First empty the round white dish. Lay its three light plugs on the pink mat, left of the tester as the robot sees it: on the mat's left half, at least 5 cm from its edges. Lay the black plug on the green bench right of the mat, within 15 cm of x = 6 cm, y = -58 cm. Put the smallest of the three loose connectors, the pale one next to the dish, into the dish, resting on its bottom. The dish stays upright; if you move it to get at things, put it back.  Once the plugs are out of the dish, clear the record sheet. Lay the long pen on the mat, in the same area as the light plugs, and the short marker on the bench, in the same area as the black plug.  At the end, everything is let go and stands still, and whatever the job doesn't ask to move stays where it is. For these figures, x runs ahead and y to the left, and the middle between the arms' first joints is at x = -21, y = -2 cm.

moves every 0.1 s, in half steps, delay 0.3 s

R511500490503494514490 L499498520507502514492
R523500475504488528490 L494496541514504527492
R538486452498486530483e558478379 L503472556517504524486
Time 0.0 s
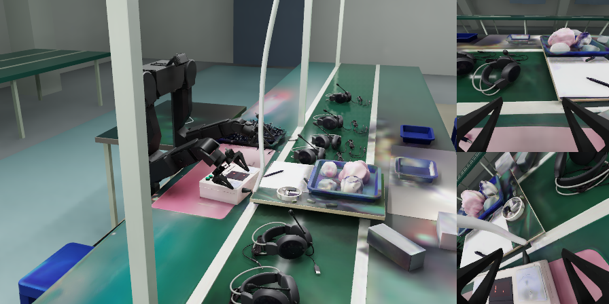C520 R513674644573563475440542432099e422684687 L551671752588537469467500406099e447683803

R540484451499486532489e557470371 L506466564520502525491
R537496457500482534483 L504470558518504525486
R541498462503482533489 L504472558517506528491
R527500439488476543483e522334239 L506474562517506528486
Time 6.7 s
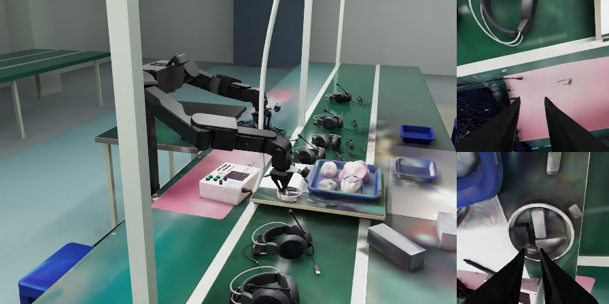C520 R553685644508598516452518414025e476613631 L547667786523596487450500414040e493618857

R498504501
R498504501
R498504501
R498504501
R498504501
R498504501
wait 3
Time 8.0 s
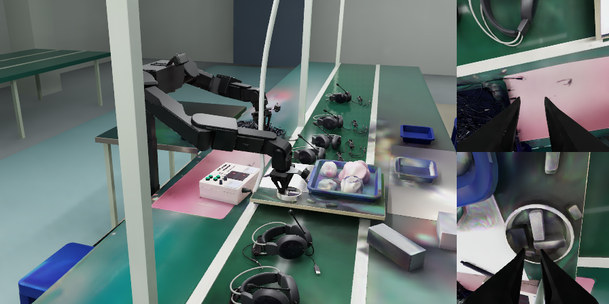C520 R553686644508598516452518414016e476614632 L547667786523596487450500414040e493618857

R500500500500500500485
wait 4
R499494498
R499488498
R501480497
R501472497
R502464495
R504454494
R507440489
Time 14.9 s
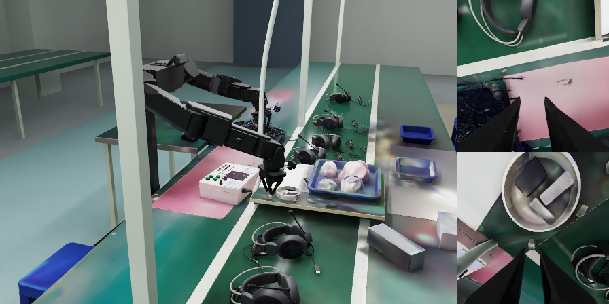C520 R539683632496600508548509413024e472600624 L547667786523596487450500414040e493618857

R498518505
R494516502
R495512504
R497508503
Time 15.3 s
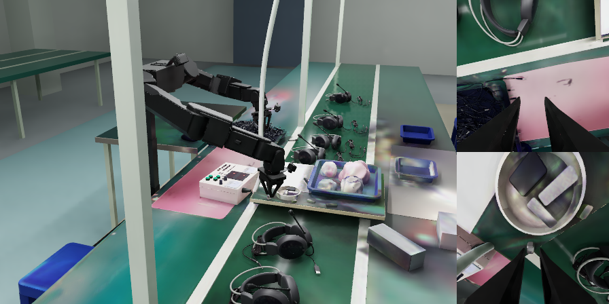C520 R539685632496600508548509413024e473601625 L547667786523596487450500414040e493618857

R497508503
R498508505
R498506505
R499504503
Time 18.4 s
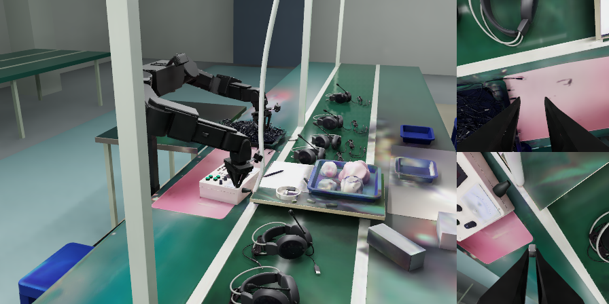C520 R505674630495600506558508419011e443592605 L547667786523596487450500414040e493618857

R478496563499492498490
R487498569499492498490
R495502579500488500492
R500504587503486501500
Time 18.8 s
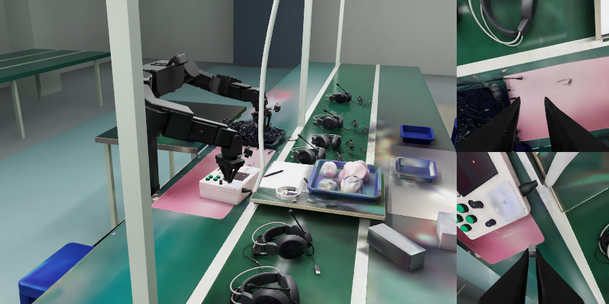C520 R500673641498600505562505422008e441592605 L547667786523596487450500414040e493618857

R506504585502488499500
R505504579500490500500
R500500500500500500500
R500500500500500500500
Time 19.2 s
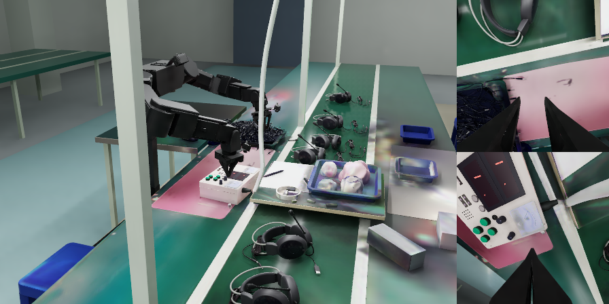C520 R501674655498600504566504425000e446593607 L547667786523596487450500414040e493618857

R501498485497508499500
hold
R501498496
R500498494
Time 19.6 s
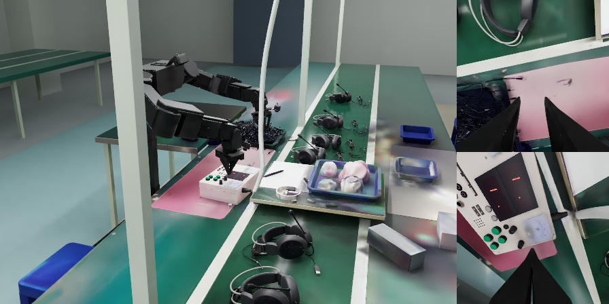C520 R501675659498600504567504426000e450594608 L547667786523596487450500414040e493618857

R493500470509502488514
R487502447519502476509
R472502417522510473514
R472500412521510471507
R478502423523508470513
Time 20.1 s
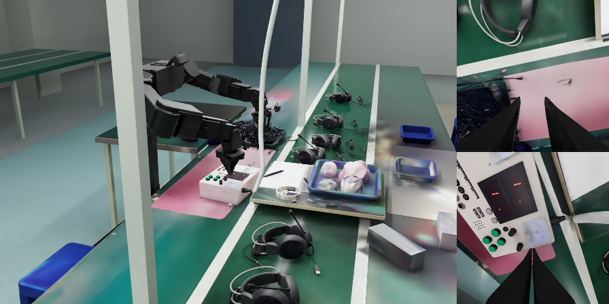C520 R501675657506599511570503429009e444594606 L547667786523596487450500414040e493618857

R484506427520508473510
R487506436510510486506
R499516456504508494505
R507522474504504492500
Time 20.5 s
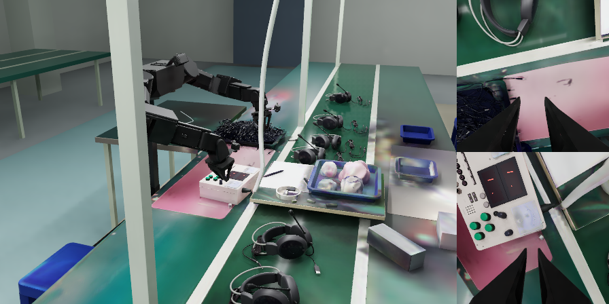C520 R497677645527592528569502428023e426594600 L547667786523596487450500414040e493618857

R504528475502504495500e493522498
R501524480e494520500
R506514483503504497500
R508508482
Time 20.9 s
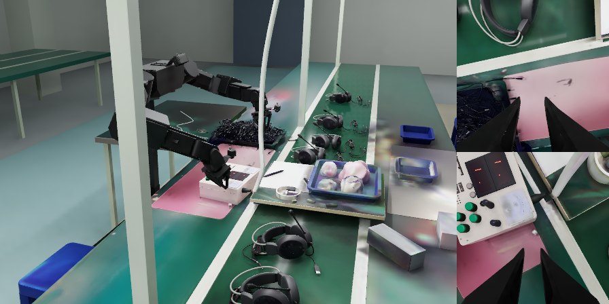C520 R496681640531590530568501427027e421596600 L547667786523596487450500414040e493618857

R508508482
R506510487501502496500
R507510489
R504508492
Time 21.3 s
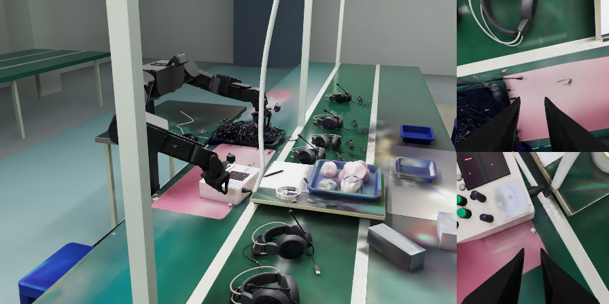C520 R496684637532590531567502426027e421598600 L547667786523596487450500414040e493618857

R506504493
R508502497
R506500500
R506500500
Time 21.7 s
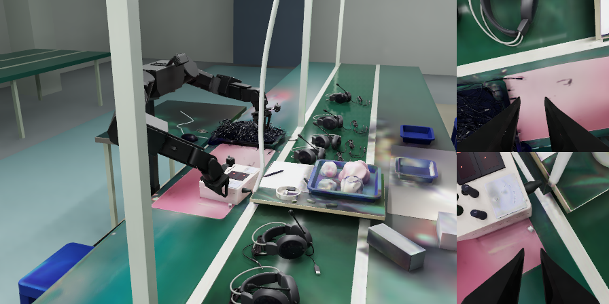C520 R496686636534589531566501425027e421599600 L547667786523596487450500414040e493618857

R507498502
R507498502
R507498502
R504498501
hold
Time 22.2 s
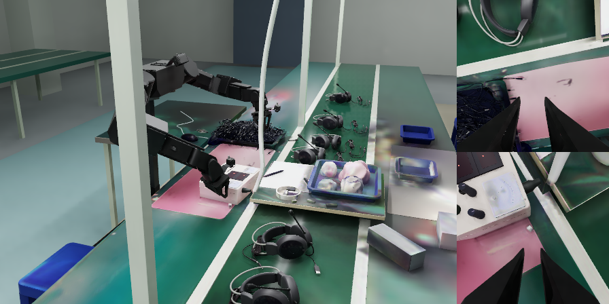C520 R496687636534589531566501425027e421599600 L547667786523596487450500414040e493618857

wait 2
R505504502498486501500
R508508505494470502500
R518508502491466503500
R522504501490466502500
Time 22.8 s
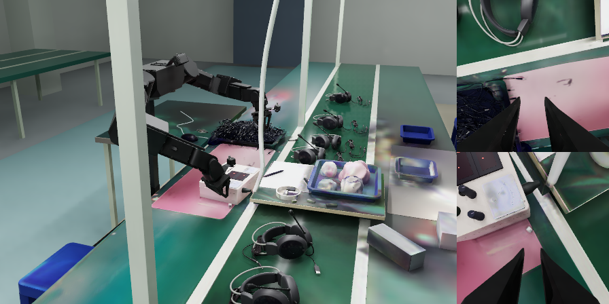C520 R496687637532589532570501429027e423600600 L547667786523596487450500414040e493618857

R522504496492464501500
R518508496494464502500
R519508495494466502500
R519506495494464502500
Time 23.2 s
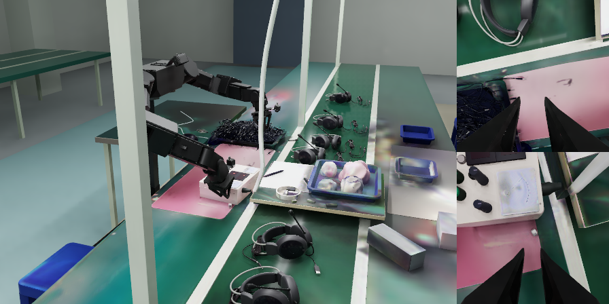C520 R497689639520591536587500451027e431601602 L547667786523596487450500414040e493618857

R520506497496464501500
R521504499498464501500e542510517
R516500496497478499500e525508510
R519494499501494497500
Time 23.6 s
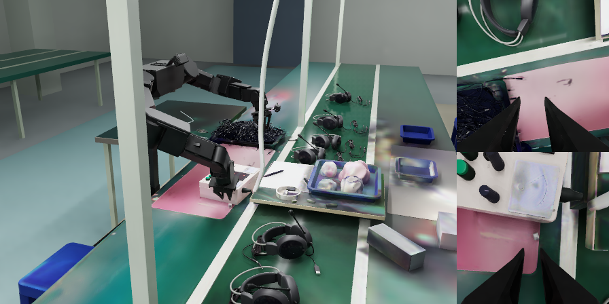C520 R499692640508592539597501478027e440601604 L547667786523596487450500414040e493618857

R501508502
R503514503
R500516506
R496518506
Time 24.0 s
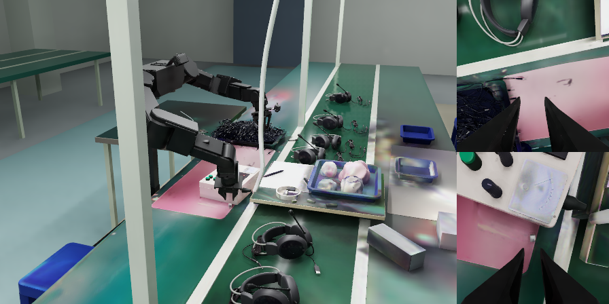C520 R502692639504592538599501489027e445603606 L547667786523596487450500414040e493618857

R497518503
R498518505
R497512503
R496506501
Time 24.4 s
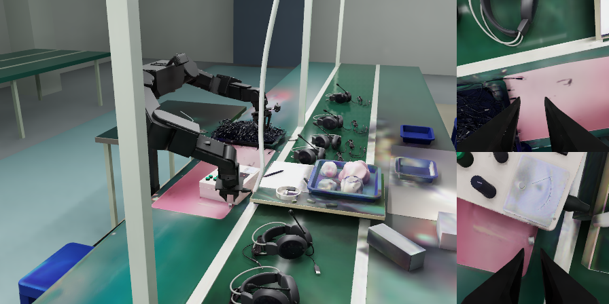C520 R502695641504592539599501489027e446604607 L547667786523596487450500414040e493618857

R497504497
R497504497
R497504497
R496504499
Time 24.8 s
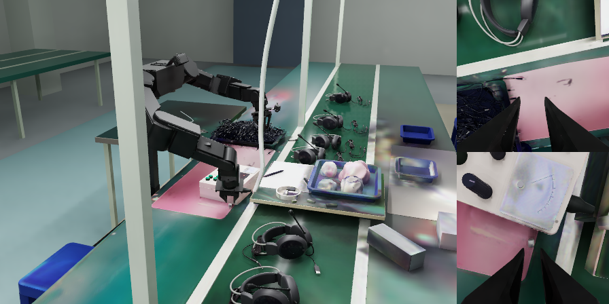C520 R502696641504592539599501489027e446605607 L547667786523596487450500414040e493618857

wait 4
R499504503502502499500
R498510505506504498500
R496516506
R495518504
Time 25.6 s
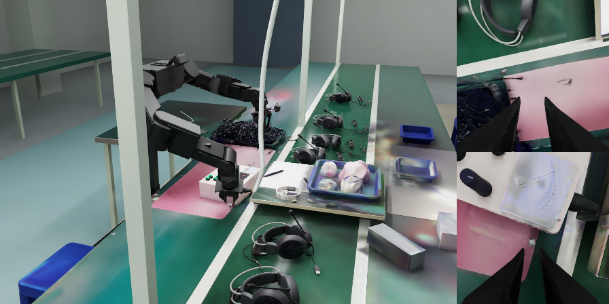C520 R502696641504592538599500488027e446605607 L547667786523596487450500414040e493618857

R501514502
R503512503
R502514506
R502514506
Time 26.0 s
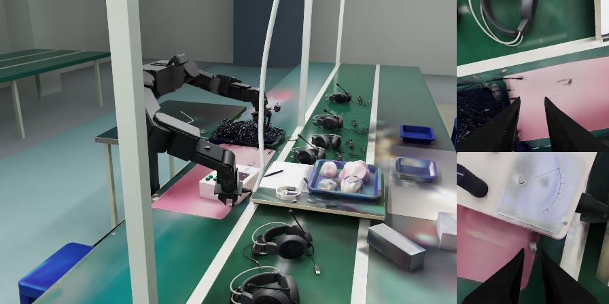C520 R502699642505591540599501487027e446607608 L547667786523596487450500414040e493618857

R501510504
R502504499
hold
hold
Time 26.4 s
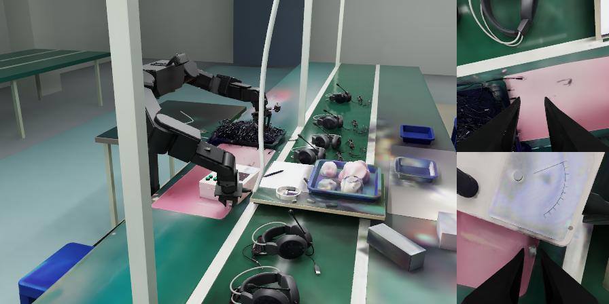C520 R502701644505591541599501487027e447608608 L547667786523596487450500414040e493618857

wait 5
R500500500500500500495
R501500502500500500495
R501500502500500500490
R501500502500500500490
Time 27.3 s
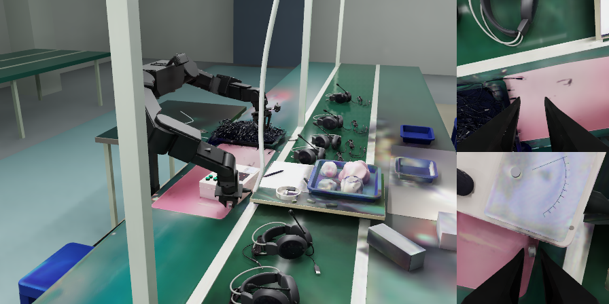C520 R502702643505591540599501487026e447608608 L547667786523596487450500414040e493618857

R500500500500500500490
R500500500500500500493
R500500500500500500494
R500500500500500500494
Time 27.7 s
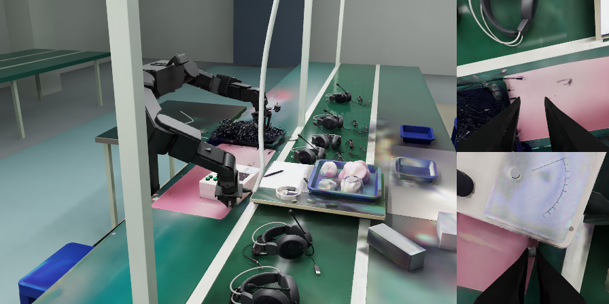C520 R502702643505591540599501487012e447608608 L547667786523596487450500414040e493618857

R498500501500500500495
R500500500500500500505
hold
hold
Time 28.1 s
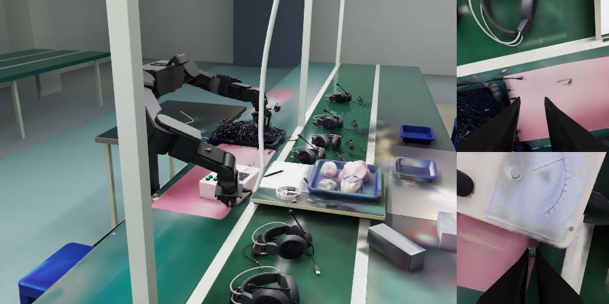C520 R502702643505591540599501487011e447608608 L547667786523596487450500414040e493618857

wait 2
R499492498
R498484494
R498474490
R501464485
R506466487
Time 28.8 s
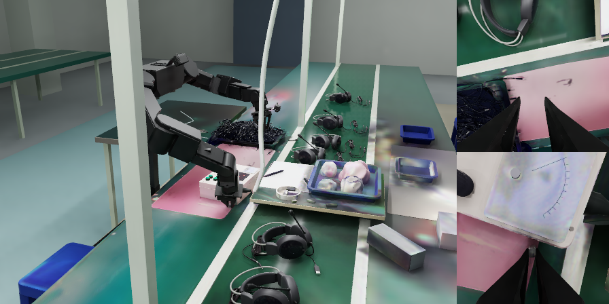C520 R502702643504591540599501488011e447608608 L547667786523596487450500414040e493618857

R506474483
R501484485
R500484487
R500484487
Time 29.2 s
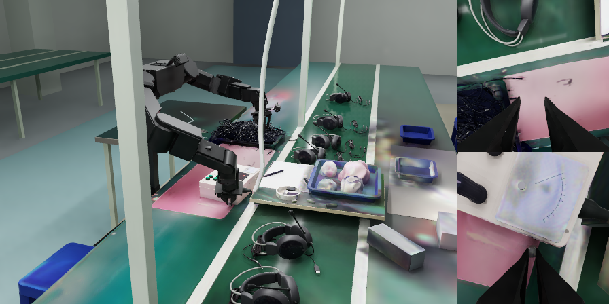C520 R502699644503591540599502489011e447607608 L547667786523596487450500414040e493618857

R502484487
R503488486
R504492494
R501496497
hold
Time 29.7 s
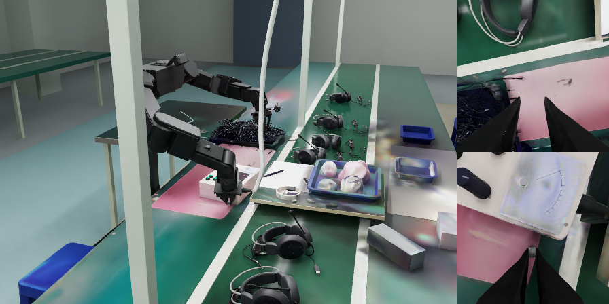C520 R501698642504591540599501488011e446606607 L547667786523596487450500414040e493618857

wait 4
R501458502
R501418502
R512396515
R512402534499500496500
R506440562500498500500
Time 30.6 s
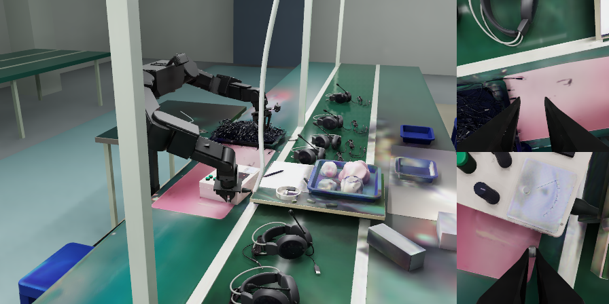C520 R501690643503591541599502487011e444602606 L547667786523596487450500414040e493618857

R502472570
R494498570e520508508
R497502580499496503500e528514511
R512498596
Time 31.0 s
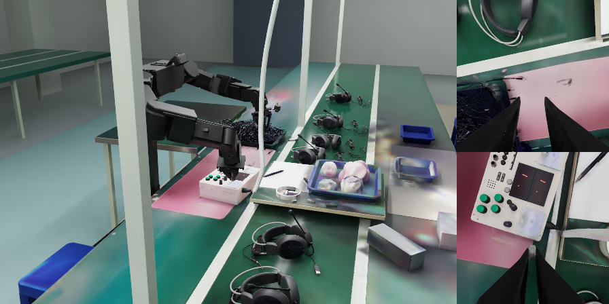C520 R505674650508591540599500483011e443595605 L547667786523596487450500414040e493618857

R501506602503492503500
R501510597501494504500
R498514592500496506500
R496516593502494506500
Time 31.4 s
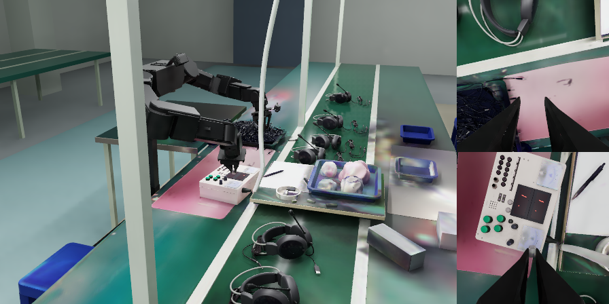C520 R507671663509591539598498481011e447595607 L547667786523596487450500414040e493618857

R496518595501494504500e549534529
R494522594500496506500e547540530
R495518598504494505500
R501512597503494501500
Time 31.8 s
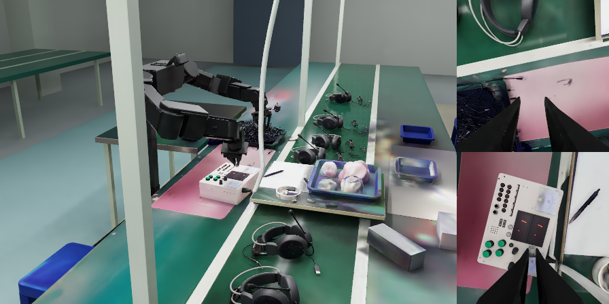C520 R509671677510592538598498479011e454597611 L547667786523596487450500414040e493618857

R503512597
R497516597503496503500
R496518599504496505500
R497518597503496503500
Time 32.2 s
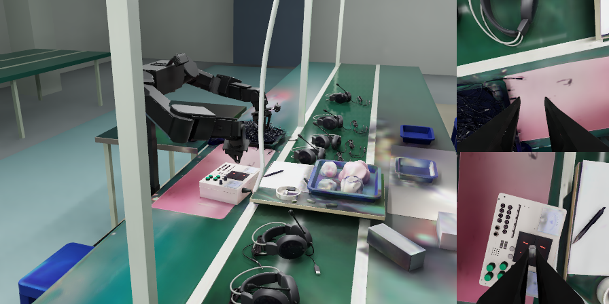C520 R511672691510592537597499478011e462601616 L547667786523596487450500414040e493618857

R499518596e546550551
R496518595503496503500e543552553
R499520596
R503520590501498502500
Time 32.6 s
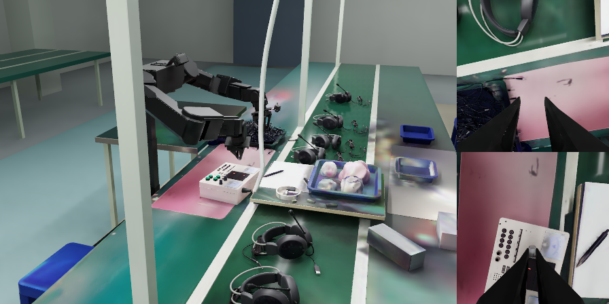C520 R513674706510592537597499477011e471606624 L547667786523596487450500414040e493618857

R507518589
R505522590501500502500
R506522587e535546566
R504530586e529550568
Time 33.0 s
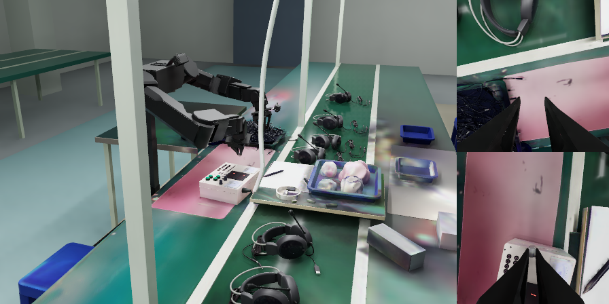C520 R514675721509592539597500476011e478613634 L547667786523596487450500414040e493618857

R506536587503502501500
R506540581
R502556570
R499570556
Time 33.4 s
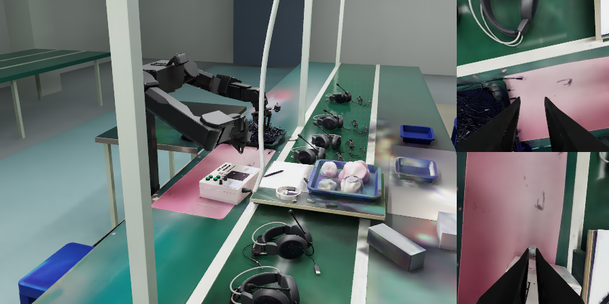C520 R516679735510592539597500474011e484619645 L547667786523596487450500414040e493618857

R494578541498502505500
R493560532
R490550525
R492546520
